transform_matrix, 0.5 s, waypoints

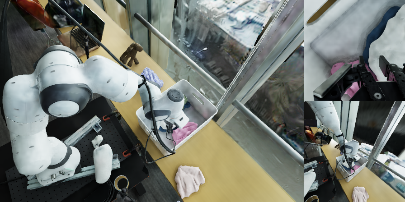R 558 -124 85, 0 0 -100, 51 86 0, 33. Camera 282 -406 1033, 26 44 -86, 86 -51 0
matrix: -0.862 0.507 -0.001 0.558 0.507 0.862 -0.001 -0.124 0.000 -0.001 -1.000 0.085; gripper: 0.033

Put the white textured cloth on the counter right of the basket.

matrix: -0.853 0.523 0.000 0.556 0.523 0.853 -0.001 -0.121 -0.001 -0.001 -1.000 0.067; gripper: 0.034
